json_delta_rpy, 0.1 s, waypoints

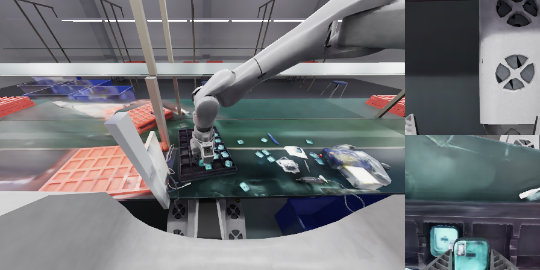R 135 29 97, 14 3 -99, -21 98 0, 35. L -176 288 -242, 37 0 -93, 0 -100 0, 118. Base. Camera -229 24 564, 78 0 -63, 0 -100 0

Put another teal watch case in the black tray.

{"right": {"position": {"x": -0.1, "y": 18.0, "z": -14.0}, "grip": 0.25}, "left": {"position": {"x": -0.2, "y": -1.0, "z": 0.2}, "rotation": {"roll": 0.0, "pitch": 0.1, "yaw": 0.1}}, "base": {"forward": -0.5, "left": -0.4, "turn_left": 0.0}}
